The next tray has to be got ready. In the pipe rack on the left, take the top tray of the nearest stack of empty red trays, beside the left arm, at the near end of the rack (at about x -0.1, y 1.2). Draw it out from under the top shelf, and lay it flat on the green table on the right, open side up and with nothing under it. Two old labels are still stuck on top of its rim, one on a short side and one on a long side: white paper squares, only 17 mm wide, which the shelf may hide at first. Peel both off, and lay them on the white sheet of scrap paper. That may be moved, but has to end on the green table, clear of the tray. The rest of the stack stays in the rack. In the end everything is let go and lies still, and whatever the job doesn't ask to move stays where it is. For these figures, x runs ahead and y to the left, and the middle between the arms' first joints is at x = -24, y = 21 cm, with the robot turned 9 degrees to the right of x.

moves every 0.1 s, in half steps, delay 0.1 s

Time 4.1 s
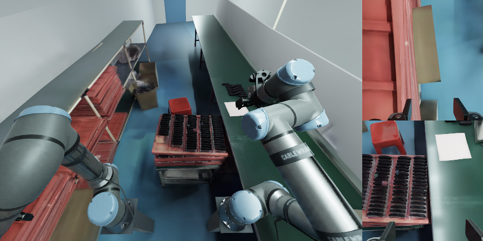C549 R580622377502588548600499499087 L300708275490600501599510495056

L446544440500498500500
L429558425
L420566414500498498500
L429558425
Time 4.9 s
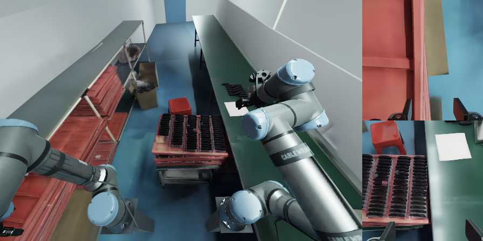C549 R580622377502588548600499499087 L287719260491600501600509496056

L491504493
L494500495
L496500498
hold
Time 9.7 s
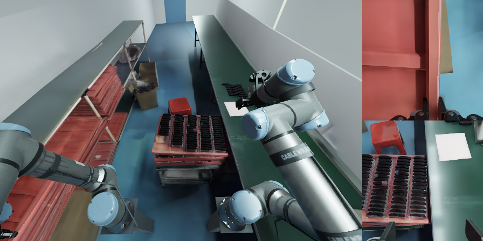C549 R580622377502588548600499499087 L284721259490600500599510495015

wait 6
L512498501500502502490
L524498502
L558496508500506502490
L587494513500510500490
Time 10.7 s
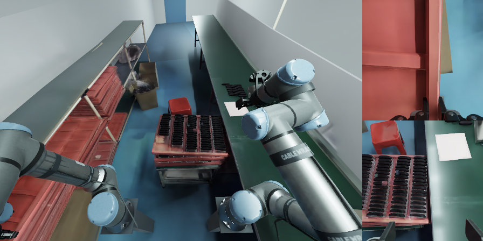C549 R580622377502588548600499499087 L286720259490599501599510495015

L623492536500516500490
L649490559500522500490
L653488596500530500490
L652488626500538500490
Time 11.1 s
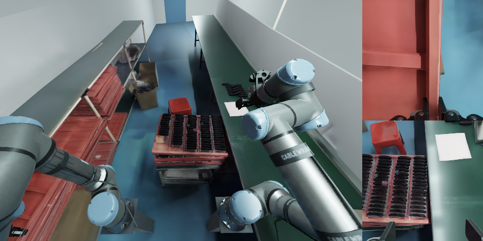C549 R580622377502588548600499499087 L301719264490599502599510488015

L631490658500542500490
L615494682500548500490
L591494700500550500490
L573496712500550500490
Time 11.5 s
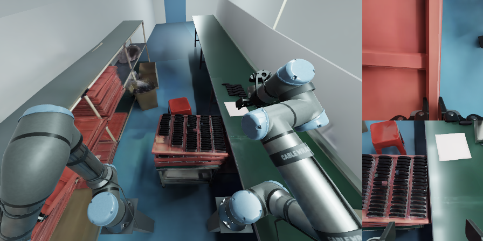C549 R580622377502588548600499499087 L317718283490599503595510471015

L567496718500552500490
L567494720500554500490
L577494717500556500490
L589492714500560500490
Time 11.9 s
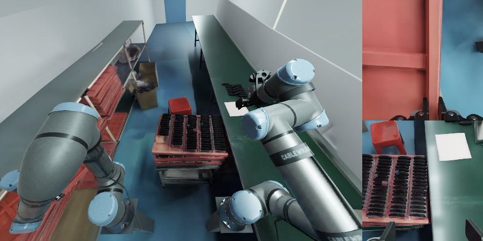C549 R580622377502588548600499499087 L324717309491599506586511451015

L606490705500562500490
L619488699500564500490
L636486686498566500490
L649486676498566500490
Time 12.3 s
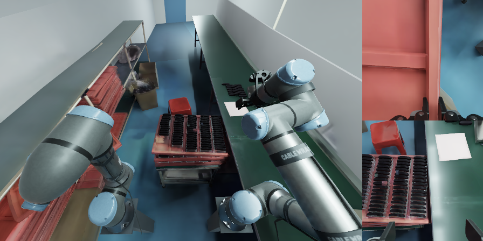C549 R580622377502588548600499499087 L337716334493599508571510430015

L665486661498568500490
L676484648500568500490
L683484637500568500490
L686484631500568500490
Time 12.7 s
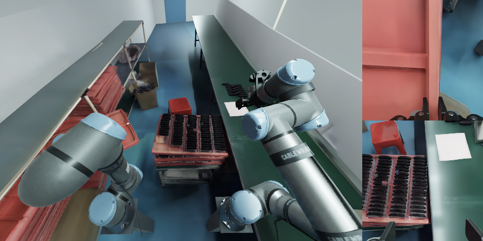C549 R580622377502588548600499499087 L357715354496600509548510413015

L673484616500562500490
L659486604500556500490
L625488581500544500490
L596492562500532500490
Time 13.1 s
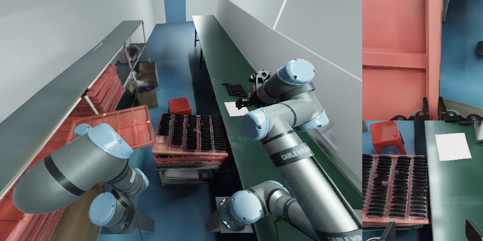C549 R580622377502588548600499499087 L377713367498600510525510404015

L562494540500520500490
L536496524500512500490
L519498514500506502490
L509498507
